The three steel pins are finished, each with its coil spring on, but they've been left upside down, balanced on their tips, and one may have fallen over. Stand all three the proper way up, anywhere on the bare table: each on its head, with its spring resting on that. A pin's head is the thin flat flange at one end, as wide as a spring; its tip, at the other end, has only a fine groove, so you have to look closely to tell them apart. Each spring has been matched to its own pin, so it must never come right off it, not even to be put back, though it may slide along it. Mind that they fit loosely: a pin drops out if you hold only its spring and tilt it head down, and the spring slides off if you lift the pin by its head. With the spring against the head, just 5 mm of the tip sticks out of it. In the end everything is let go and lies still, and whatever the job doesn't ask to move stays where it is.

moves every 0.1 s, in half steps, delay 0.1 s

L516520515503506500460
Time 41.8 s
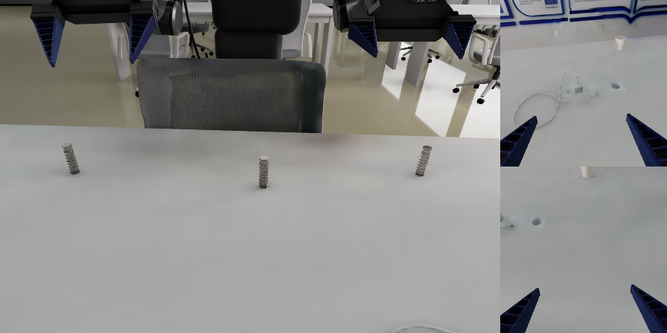C531 R442528366509558419400503491104e437524472 L550524361482522404402502518104e571522492

L530542530503514500460
L528536523504508498460
L528538523504506498474
L529542531503510500487
L541560538505508497500
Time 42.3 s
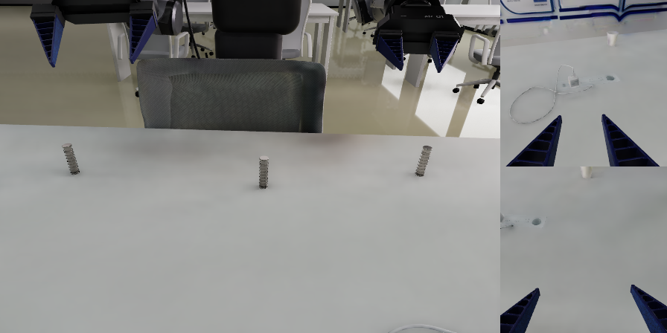C531 R442528366509558419400503491104e437524472 L556531367474523406404500527046e585515497

L525536523504504498500
L524536524504506498500e553456504
L529542531503510500500
L538560539506510499500
L524538524503506500500
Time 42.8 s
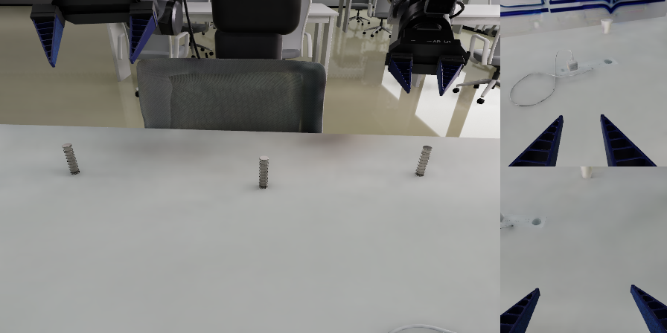C531 R442528366509558419400503491104e437524472 L564542374467525409406501534045e602501499

L525540526504506498500
L530544532503508500500
L540558540506510499500
L524538524504506501500
L524536522503506500500
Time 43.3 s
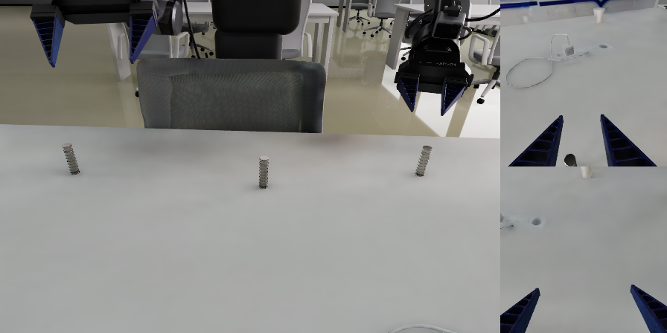C531 R442528366509558419400503491104e437524472 L571552382461528412409500540045e614488492

L527538527502508501500
L535546530503508497500
L525536523503508497500
L521528519503506500500
L517520514501506498500
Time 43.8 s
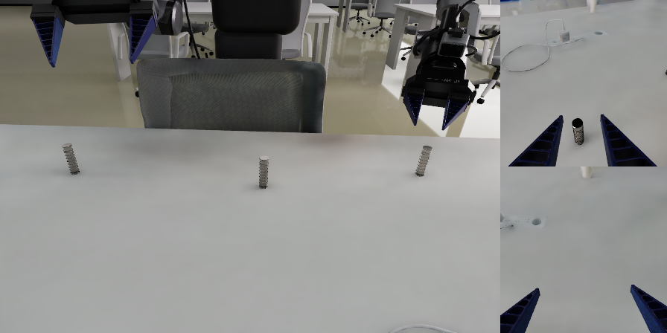C531 R442528366509558419400503491104e437524472 L577561388456529415411499546045e617485487

L513520513
L511514509500504500500
L509512508
L511510506501504498500
L508510506
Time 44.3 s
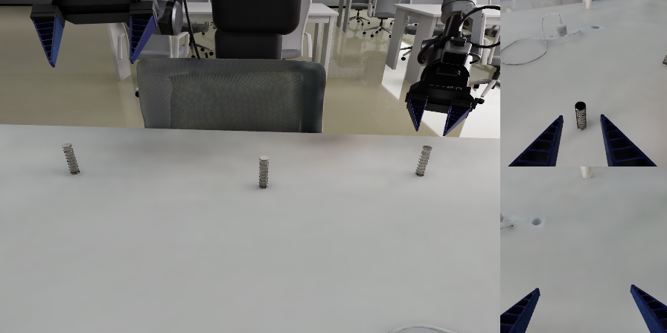C531 R442528366509558419400503491104e437524472 L580565391452530417413500550045e618485484

L508510506
L505508507502502501500
L503504503
hold
hold
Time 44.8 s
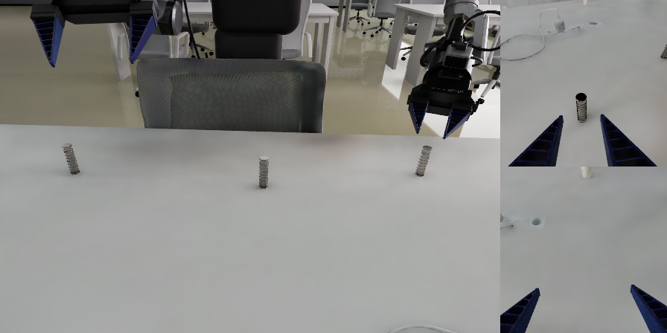C531 R442528366509558419400503491104e437524472 L582567392451531418414499551045e618486482

hold
L497520495500500500492
L494542488500500500492
L486550476
L484546469
L487532474
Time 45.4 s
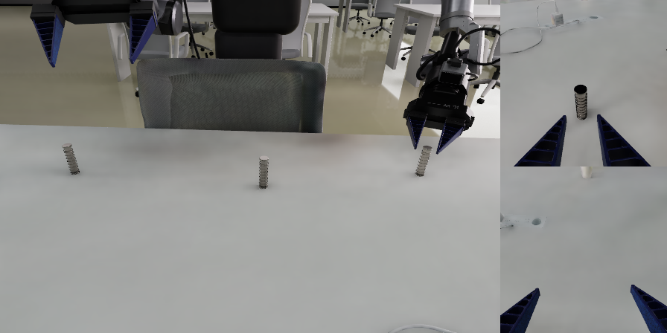C531 R442528366509558419400503491104e437524472 L580575389451531419414499551037e614492479

L487516474
L486508473
L485504477
L493504489500500500471
L497502497500500500471
